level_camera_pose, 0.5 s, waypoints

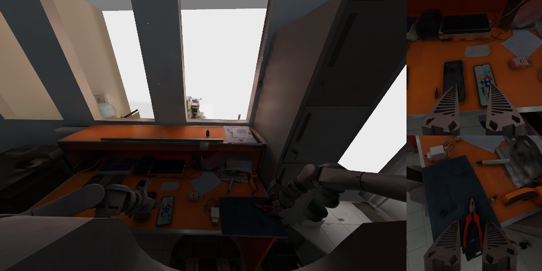R 400 702 420, -32 94 13, 37 0 93, 72. L -276 650 398, 3 88 48, 100 0 -6, 89. Base. Camera 735, 0 46 89, 100 0 0
R600676355468594513537500593072 L431663349503588548600500494089 B500500500

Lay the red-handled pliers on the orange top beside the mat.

R600677355469594513537500593030 L448663352510587549598499481078
